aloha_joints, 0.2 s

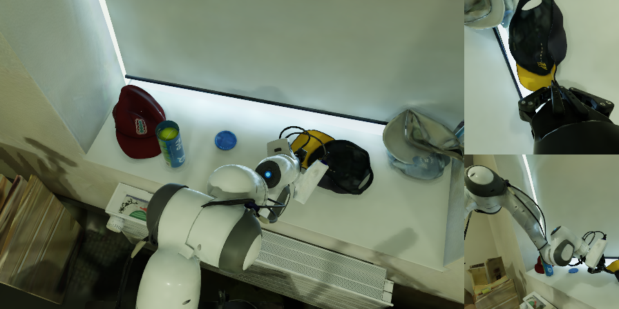R joints -20 36 -11 -123 0 195 -79, 595 -372 76, 47 -38 -80, -62 50 -60, 1. Camera 6 -155 1282, 46 0 -89, 0 -100 0
[-0.352, 0.631, -0.199, -2.141, -0.006, 3.405, -1.386, 0.02]

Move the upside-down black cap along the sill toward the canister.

[-0.259, 0.578, -0.231, -2.226, 0.026, 3.441, -1.381, 0.00]
